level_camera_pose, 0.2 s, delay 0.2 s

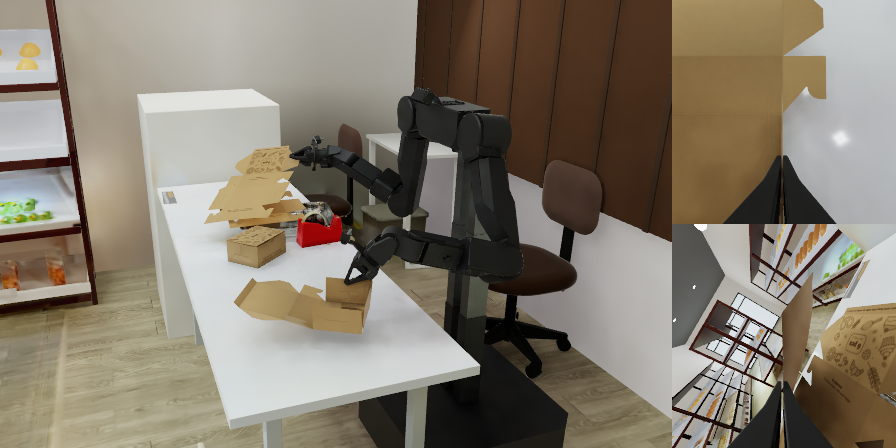R -169 579 2350, -100 1 7, 5 85 52, 1. L 34 722 1527, -66 75 10, 18 2 98, 1. Camera 827, 0 34 94, 100 0 0
R458645838400501507505585552001 L508680632434575510518502598001

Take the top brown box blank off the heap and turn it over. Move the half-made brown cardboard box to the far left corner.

R455626824401491494490567574000 L491682612434575495492500600000
